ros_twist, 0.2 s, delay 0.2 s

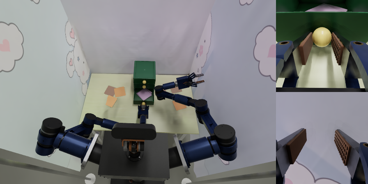R 526 -457 342, 12 -95 27, -45 -30 -84, 46. L 447 -35 45, 85 -1 -53, -1 -100 0, 30. Camera -187 -29 1282, 52 3 -85, 4 -100 -1

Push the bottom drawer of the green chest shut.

right_twist: {linear: {x: 0.000, y: 0.000, z: 0.000}, angular: {x: 0.00, y: 0.00, z: 0.00}}
right_gripper: {position: 0.045}
left_twist: {linear: {x: 0.057, y: -0.002, z: -0.003}, angular: {x: 0.00, y: 0.00, z: 0.00}}
left_gripper: {position: 0.021}
